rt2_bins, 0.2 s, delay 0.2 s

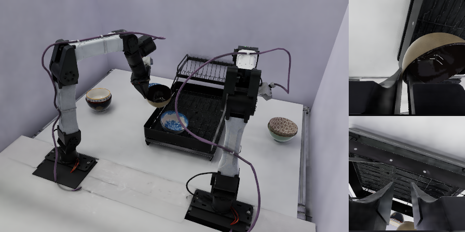R 392 -242 179, 27 -2 -96, -95 -19 -26, 30. L 295 104 192, 23 -18 -96, 27 -93 24, 6. Camera -584 -359 820, 75 29 -60, 36 -93 0

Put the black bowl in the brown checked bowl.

0 112 158 138 124 124 172 165 126 126 128 128 129 126 255
